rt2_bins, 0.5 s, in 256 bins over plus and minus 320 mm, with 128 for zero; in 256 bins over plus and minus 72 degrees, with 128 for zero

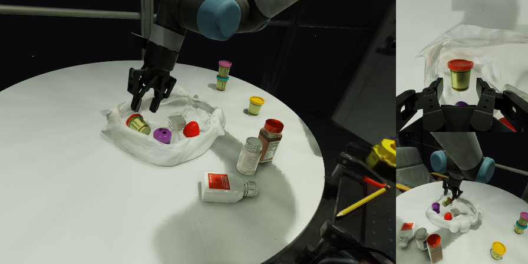R 691 87 81, 7 33 -94, -12 -93 -34, 50. Camera 299 457 383, 42 -70 -57, -80 -58 12

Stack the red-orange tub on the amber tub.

0 129 133 114 128 128 128 103
